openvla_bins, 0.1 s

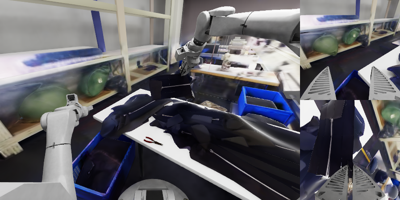R 210 -173 785, -8 42 90, -25 -88 39, 11. L -448 62 789, -36 -1 93, 92 -19 35, 119. Base. Camera 582, 0 -87 -50

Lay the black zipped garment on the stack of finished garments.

128 128 128 128 128 128 0 128 128 128 128 128 128 253 132 129 130
